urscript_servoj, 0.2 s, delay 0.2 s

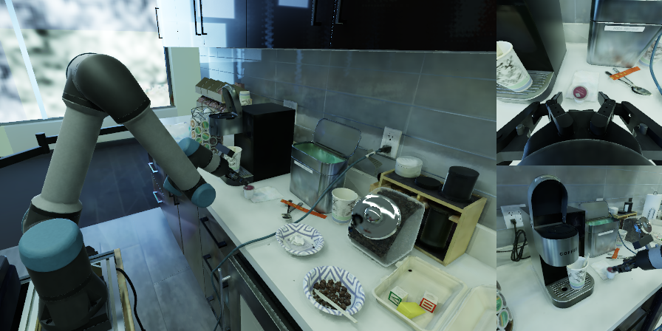R joints -170 -63 124 -201 -94 3, 606 225 98, 76 6 -64, 9 -100 1, 75. Camera 154 -648 599, 45 80 -41, 87 -49 0
servoj([-2.9662, -1.0971, 2.1654, -3.5078, -1.6429, 0.0535])
rq_move(31)

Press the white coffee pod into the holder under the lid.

servoj([-2.9726, -0.9686, 2.0937, -3.5663, -1.6384, 0.0489])
rq_move(32)
